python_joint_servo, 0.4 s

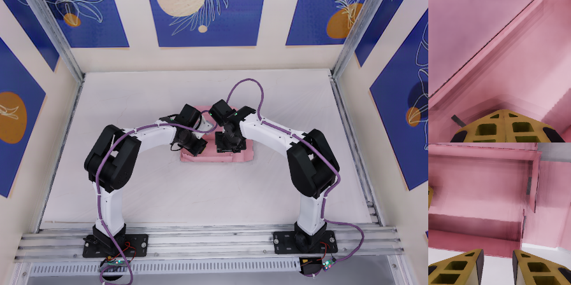R joints 38 108 81 -51 1 36, 316 -61 70, 17 12 -98, 5 -99 -11, 26. L joints -33 114 72 -25 12 8, 354 36 15, 20 -37 -91, -69 -71 14, 0. Camera -179 -11 955, 51 -1 -86, -2 -100 0
right.servo_j([0.668, 1.887, 1.414, -0.891, 0.018, 0.636])
right.gripper.move(0.026)
left.servo_j([-0.569, 1.991, 1.263, -0.441, 0.216, 0.143])
left.gripper.move(0.000)

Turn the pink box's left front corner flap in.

right.servo_j([0.680, 1.914, 1.414, -0.921, 0.137, 0.702])
right.gripper.move(0.025)
left.servo_j([-0.571, 1.997, 1.256, -0.477, 0.213, 0.134])
